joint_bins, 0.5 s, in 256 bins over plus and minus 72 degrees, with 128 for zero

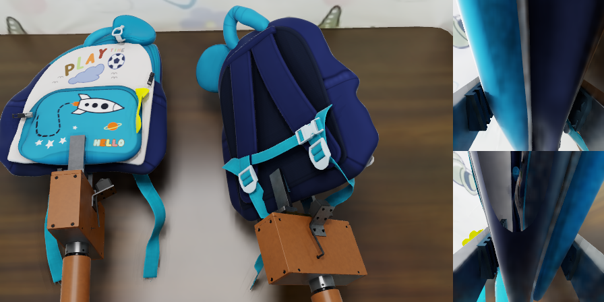R joints 69 -92 -123 -124 -45 30 68, 320 -95 178, 97 19 -16, 5 -80 -60, 42. L joints -57 -86 139 -123 97 47 15, 385 239 156, 99 6 -10, -10 -1 -99, 47. Camera 61 9 957, 37 -1 -93, -2 -100 0

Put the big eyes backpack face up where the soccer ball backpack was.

121 130 121 125 89 131 104 0 126 126 124 140 123 128 122 47
